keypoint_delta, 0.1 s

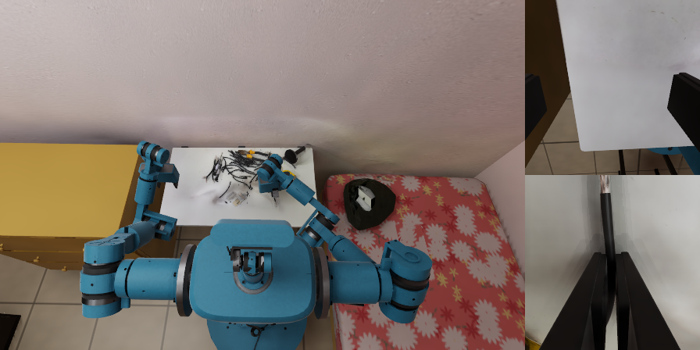R 63 1255 598, 1 100 -1, -98 0 -18, 4. L -425 1166 598, 1 100 1, 100 -1 -4, 72. Camera 1274, 1 87 49, 100 -1 0

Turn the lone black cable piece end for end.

R499501499497500501506500502 L498499500500500502500500502
